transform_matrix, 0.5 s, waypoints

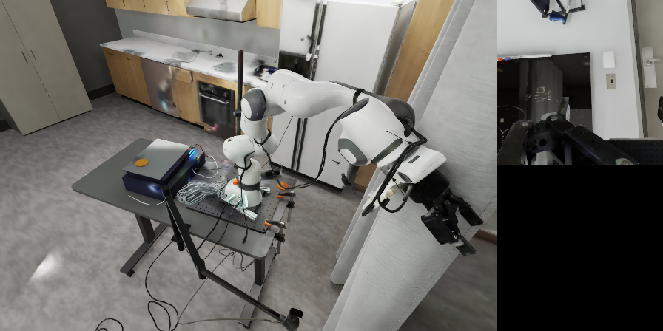R 484 654 608, 29 79 -53, -94 35 1, 87. Camera 932 363 1027, -73 -29 -61, -37 93 0
matrix: -0.191 -0.937 0.293 0.484 -0.497 0.350 0.794 0.654 -0.846 0.006 -0.533 0.608; gripper: 0.087

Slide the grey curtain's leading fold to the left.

matrix: -0.183 -0.940 0.287 0.401 -0.501 0.341 0.796 0.668 -0.846 0.002 -0.534 0.611
